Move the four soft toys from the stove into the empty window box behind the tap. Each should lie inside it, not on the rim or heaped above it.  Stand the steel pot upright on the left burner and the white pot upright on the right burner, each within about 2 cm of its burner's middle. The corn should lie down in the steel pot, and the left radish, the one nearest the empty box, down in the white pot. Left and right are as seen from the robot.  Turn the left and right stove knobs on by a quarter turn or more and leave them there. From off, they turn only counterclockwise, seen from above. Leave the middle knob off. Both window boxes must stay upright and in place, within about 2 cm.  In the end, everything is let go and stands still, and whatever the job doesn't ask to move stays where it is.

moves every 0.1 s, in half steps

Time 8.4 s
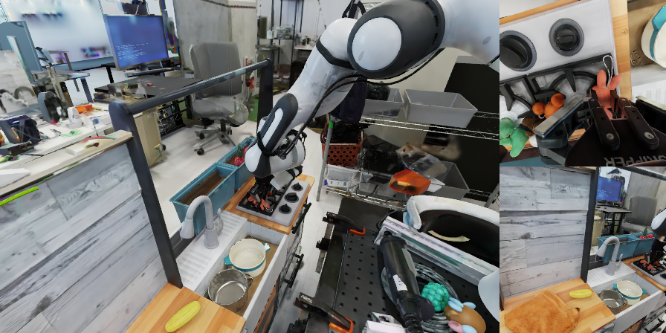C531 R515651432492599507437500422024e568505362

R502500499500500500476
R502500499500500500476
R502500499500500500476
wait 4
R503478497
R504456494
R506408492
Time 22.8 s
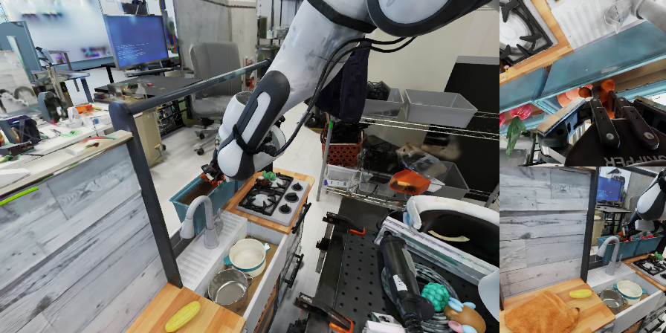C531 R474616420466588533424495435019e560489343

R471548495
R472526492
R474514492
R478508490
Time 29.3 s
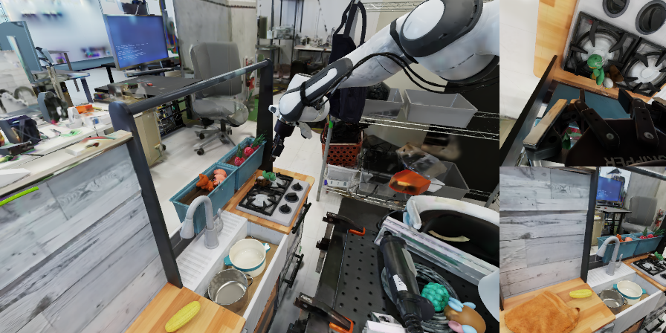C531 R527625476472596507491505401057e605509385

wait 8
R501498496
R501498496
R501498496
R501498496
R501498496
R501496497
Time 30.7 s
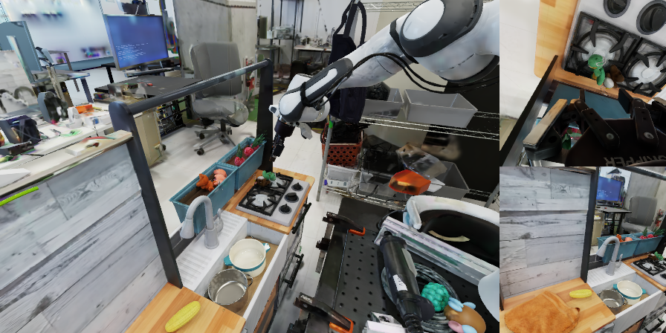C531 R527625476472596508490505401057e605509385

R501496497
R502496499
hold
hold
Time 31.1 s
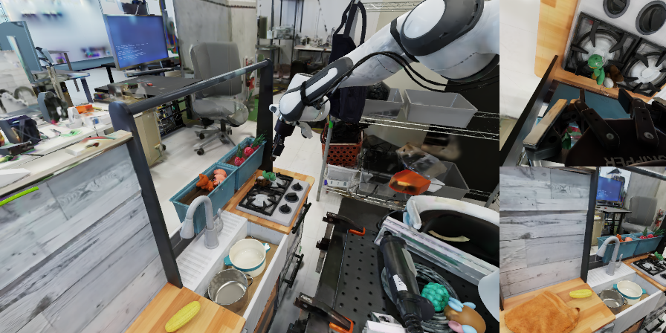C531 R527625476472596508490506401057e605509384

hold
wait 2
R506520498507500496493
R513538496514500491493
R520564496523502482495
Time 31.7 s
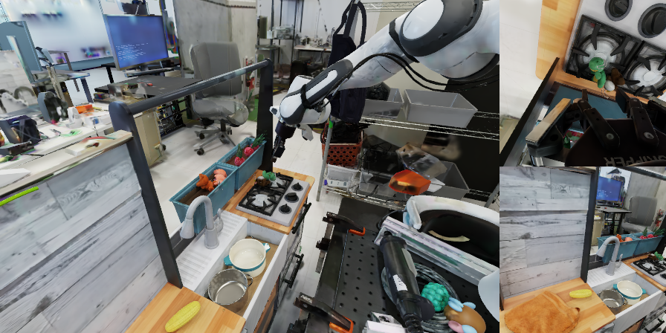C531 R529628476474596511491509401049e603509384

R521582493530502475500
R511584496525502479500
R498580501518502486500
R488572508510502492500
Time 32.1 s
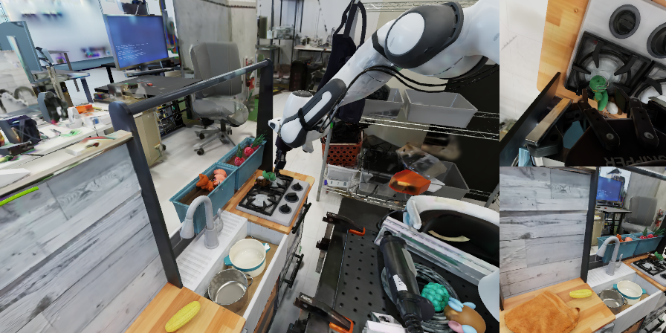C531 R532638475483596521492520402049e598511382

R485568518508502498500
R481562525
R478558528
R477548526
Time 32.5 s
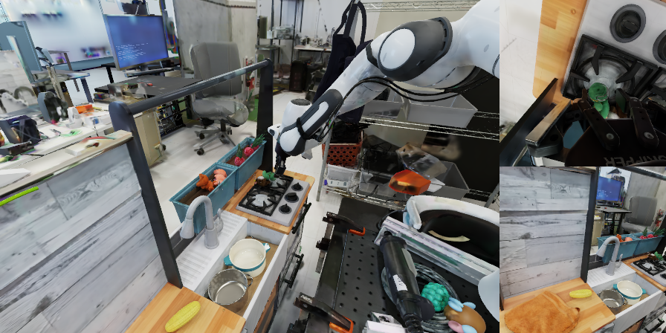C531 R532645475484596522491521403049e596517383

R478542522
R478532518
R480526515
R483520514
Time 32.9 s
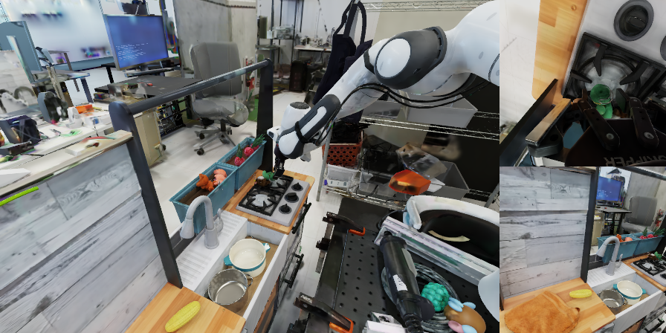C531 R531647476484596523491521403049e595520382

R485518511
R485518511
R486520509
R486518509
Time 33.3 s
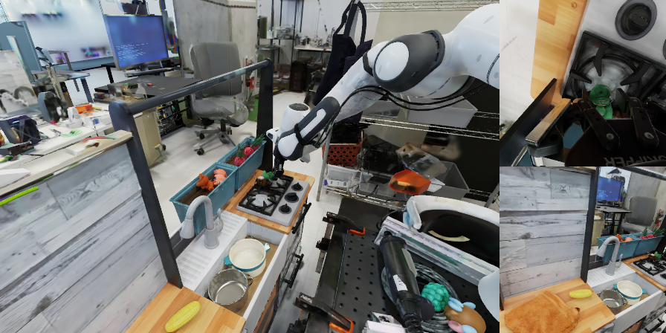C531 R531648476484596523492522403049e595521382

R489510512
R492498515
R496492514
R500494506
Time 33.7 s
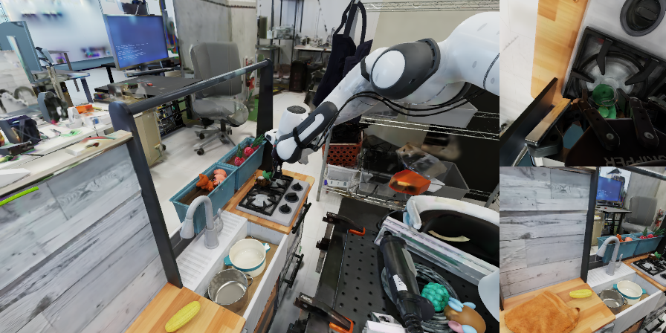C531 R530650478484596525491524403050e594525382

R500494500
R499494496
R501496496
R503496495
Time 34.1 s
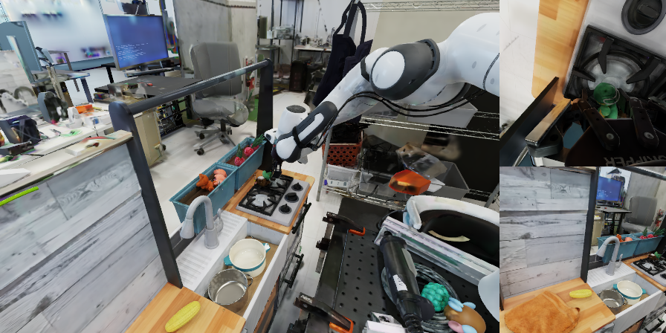C531 R529650478484596525491524403050e594525382

R503496497
R503496497
R503496497
R503496497
R503496497
R503498497
R503498497
R503498495
R501498496
R501498496
R501498496498500501460
R501498497500500500460
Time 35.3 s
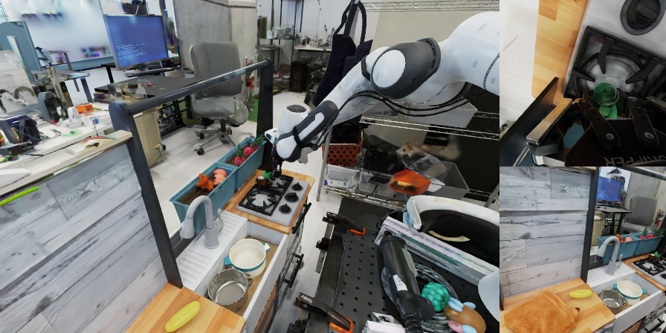C531 R529650478484596524491523403041e594525382

R501498497500500500460
R502500499500500500464
R501500502500500500474
R501500502500500500479
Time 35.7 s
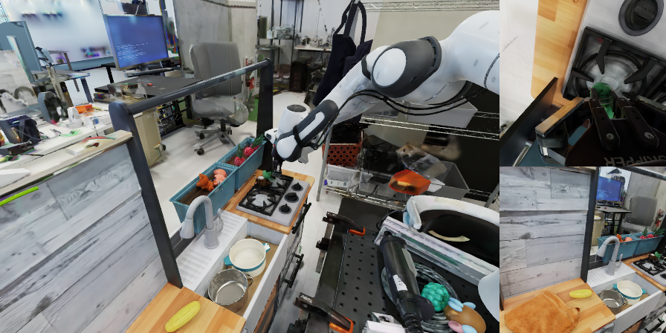C531 R530649477484596524491523403022e594523382

R501500502500500500479
R501500502500500500479
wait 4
R499480496
R497458490
R495414478
R495378466
R490352449
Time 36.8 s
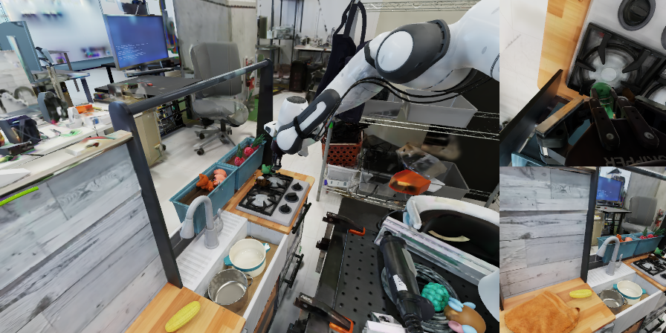C531 R528642477484596524492523403022e595517382

R486342433
R473352406
R465366385
R445394364
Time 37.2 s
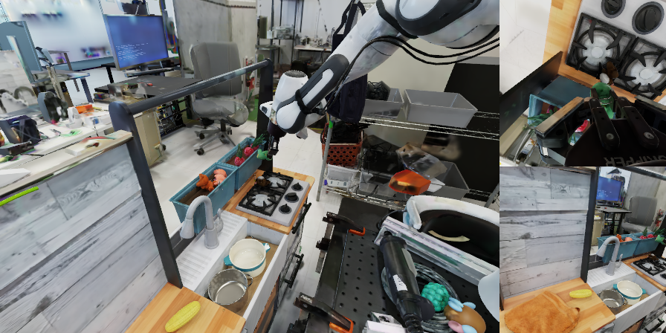C531 R523620469483596524492523403022e595496378

R429416355
R417440350
R410456355
R405466365503504501490
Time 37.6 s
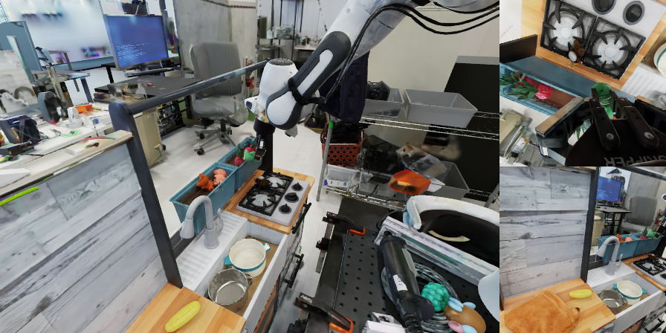C531 R511609447484596521492521402022e589481368

R400470375501506504490
R396474389489526518490
R396476401477544533490
R391478412466556543490
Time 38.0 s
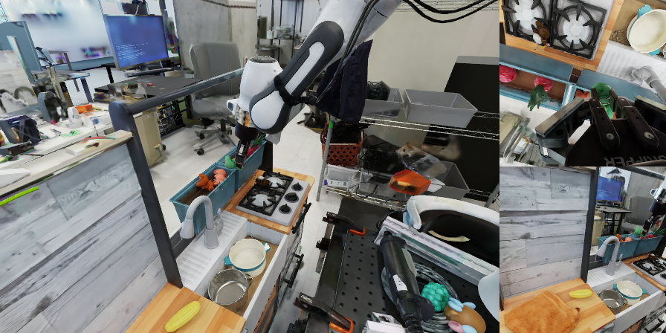C531 R493605425480597516480512403022e583477360

R388482417459562549490
R386488422456564552490
R383496427454566553490
R397526443464556543490
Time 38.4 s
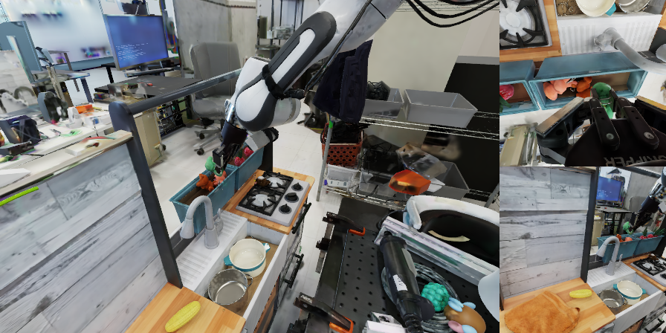C531 R478602411461592504453484413022e584478361

R411552460471544535490
R433578482484530522490
R446592497490520516490
R456586512496514512490
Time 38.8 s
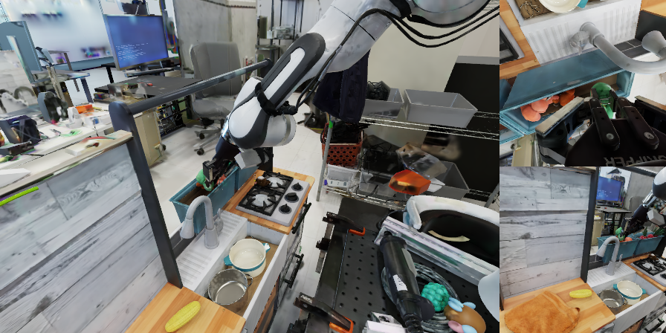C531 R473612404454589500445472422022e581485364

R456578521499510511490
R458560524501510510490
R462546525502508508490
R500500500500500500490
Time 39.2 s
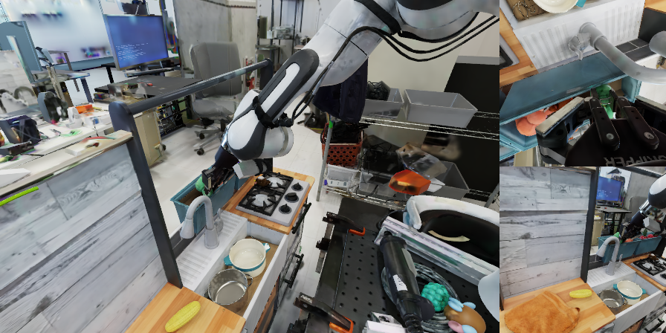C531 R471617404453588500444470423022e580490366

hold
hold
hold
hold
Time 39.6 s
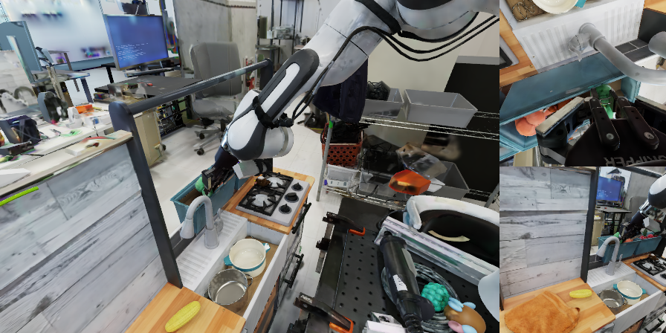C531 R471617403453588500444470423022e580490366

hold
R490498509501502502490
R483494518
R476492523501504504490
R468488530502506506490
R467490528502506506490
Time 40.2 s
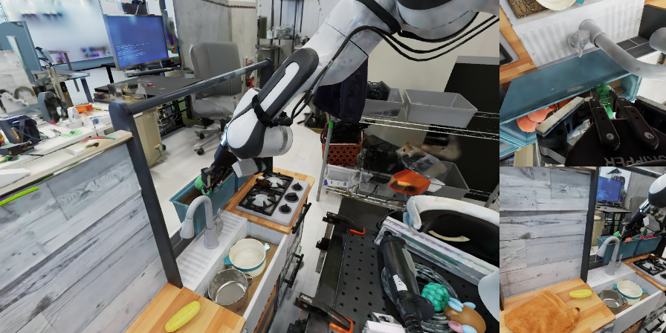C531 R471616405452588501444470423022e580490366

R468494525501506504490
R472500518501506504490
R475504514
R478506511
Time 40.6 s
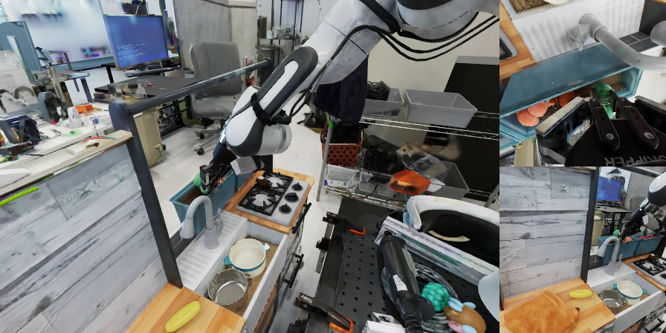C531 R469615406451587502444470423022e579490366

R478506511
R479506513
R479506513
R481508513
R486510509
